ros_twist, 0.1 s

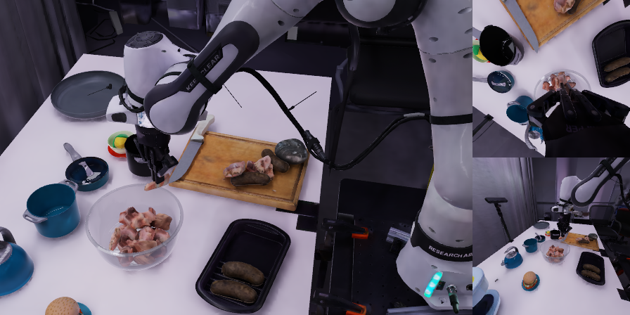R 602 -84 169, 3 1 -100, -81 59 -2, 10. Camera 260 712 970, 15 -74 -66, -98 -20 0

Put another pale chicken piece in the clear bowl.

twist: {linear: {x: 0.074, y: 0.124, z: -0.004}, angular: {x: -0.01, y: 0.00, z: 0.04}}
gripper: {position: 0.000}
